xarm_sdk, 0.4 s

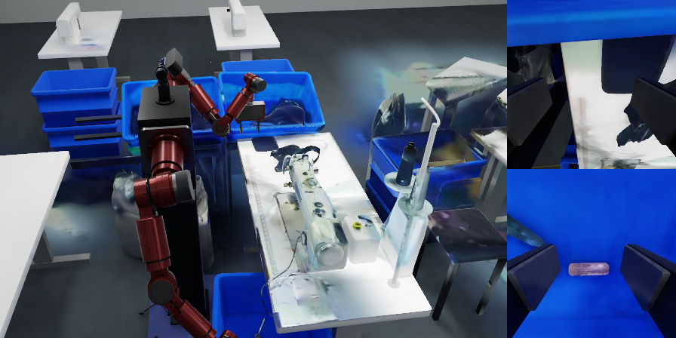R 216 -724 -275, 21 -11 -97, 4 -99 12, 60. L 373 429 104, -1 -2 -100, 100 2 -1, 78. Camera 116 -1555 1228, 11 82 -56, 99 -14 0
right.set_servo_cartesian([216.2, -723.6, -275.4, 172.8, -11.7, 3.8])
right.set_gripper_position(648)
left.set_servo_cartesian([372.7, 429.0, 104.2, -179.6, 1.3, 90.9])
left.set_gripper_position(847)

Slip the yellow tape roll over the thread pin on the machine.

right.set_servo_cartesian([220.6, -690.7, -185.9, 172.8, -11.7, 3.8])
right.set_gripper_position(636)
